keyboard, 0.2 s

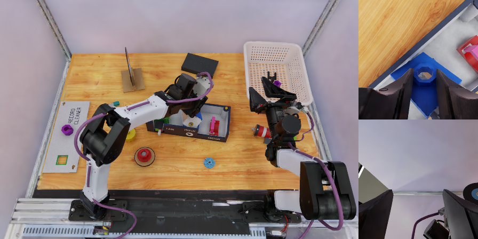R 275 704 538, -9 -18 98, -29 94 15, 71. L 67 879 561, 57 67 47, 63 2 -78, 32. Camera 974, 0 87 50, 100 0 0

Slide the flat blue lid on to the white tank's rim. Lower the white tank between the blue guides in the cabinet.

L> a7 r4 s2 i4 l6 x32
